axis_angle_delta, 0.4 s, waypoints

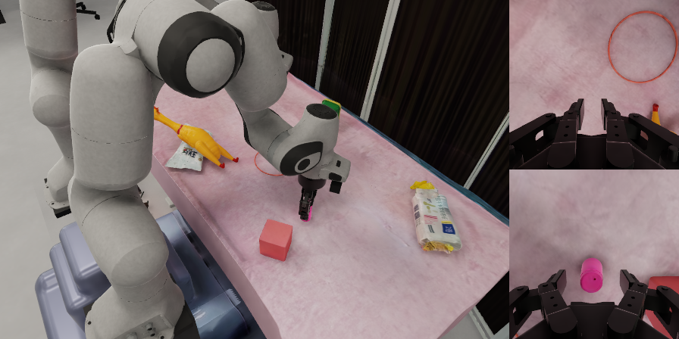R 474 -229 52, 0 0 -100, -80 -61 0, 65. L 568 143 144, 2 1 -100, -76 -65 -2, 22. Camera -1 -704 843, 38 60 -70, 84 -54 0

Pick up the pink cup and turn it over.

right position: 0.1 0.1 0.6; rotation: 0.83 0.45 -0.34 0.1; gripper: 0.5
left position: -2.5 4.2 2.9; rotation: -0.30 0.70 -0.65 1.5; gripper: 2.2
